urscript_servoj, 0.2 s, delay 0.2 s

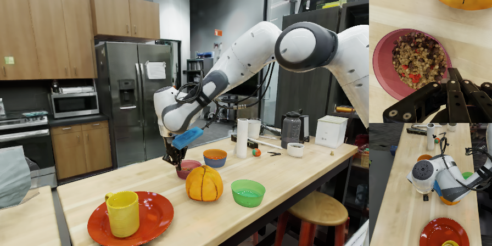R joints 19 32 -1 -97 -14 127 17, 644 175 59, 2 -20 -98, -17 96 -20, 2. Camera -49 645 463, 78 -57 -24, -59 -81 -2
servoj([0.3334, 0.5631, -0.0112, -1.6915, -0.2457, 2.2205, 0.3037])
rq_move(250)

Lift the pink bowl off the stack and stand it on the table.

servoj([0.3352, 0.5653, -0.0112, -1.6915, -0.2551, 2.2273, 0.3154])
rq_move(180)
